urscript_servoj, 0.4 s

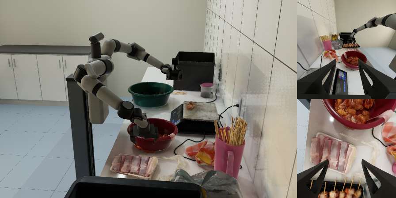R joints -22 99 -32 -88 18 -41 -69, 339 -456 147, 1 38 -92, 98 18 8, 89. L joints -59 58 -68 -83 79 -25 -79, 457 115 315, -8 -100 0, -100 8 1, 59. Camera 497 -1749 847, -10 93 -34, 99 11 0
servoj([-0.3805, 1.7276, -0.5506, -1.5395, 0.3154, -0.7118, -1.2000]) # right
rq_move(3) # right
servoj([-1.0321, 1.0182, -1.1823, -1.4534, 1.3840, -0.4318, -1.3812]) # left
rq_move(88) # left

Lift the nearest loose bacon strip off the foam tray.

servoj([-0.4502, 1.7593, -0.7027, -1.4901, 0.3047, -0.7079, -1.1741]) # right
rq_move(86) # left
